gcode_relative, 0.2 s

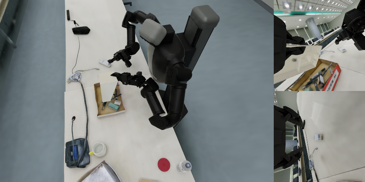R 364 -399 137, 54 -57 -62, 73 68 0, 92. L 388 -55 289, 73 -62 -28, 9 51 -86, 3. Camera 379 680 1208, -13 -51 -85, -97 26 0

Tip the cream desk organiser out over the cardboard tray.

T1 G91 G1 X0.0 Y0.0 Z0.0 A0.0 B0.0 C0.0 S92.4
T2 G91 G1 X-3.8 Y-6.2 Z17.8 A-6.7 B14.5 C-0.1 S0.0
